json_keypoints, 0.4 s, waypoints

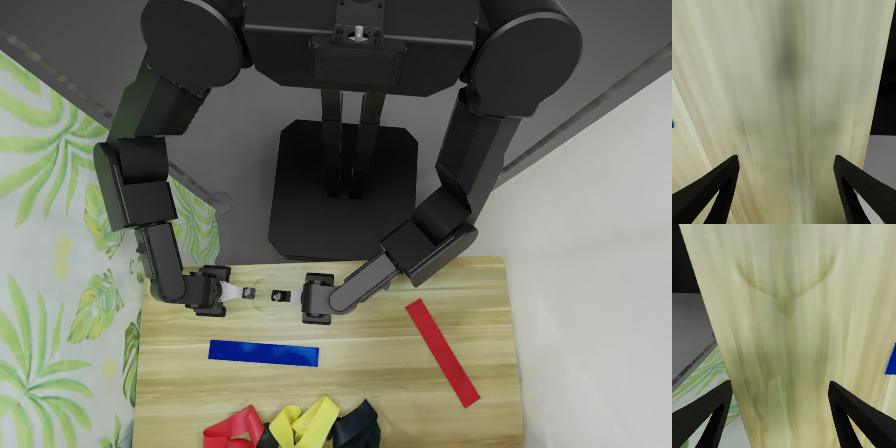R 460 -293 71, 0 0 -100, 100 2 0, 73. L 456 -42 71, 1 0 -100, -100 -2 -1, 73. Base. Camera 444 -1 1028, -19 -2 -98, -8 100 0
{"right": {"points": [459.1, -292.8, 191.2, 413.1, -293.8, 71.0, 506.3, -292.1, 71.4]}, "left": {"points": [455.7, -41.9, 191.3, 410.1, -42.9, 71.1, 502.7, -41.2, 71.6]}, "base": [0.0, 0.0, 0.000]}

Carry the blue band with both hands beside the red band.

{"right": {"points": [459.3, -292.7, 191.3, 412.6, -293.9, 71.1, 506.9, -292.1, 71.4]}, "left": {"points": [455.8, -41.7, 191.3, 409.6, -42.9, 71.1, 503.2, -41.2, 71.6]}, "base": [19.2, 0.0, 0.000]}
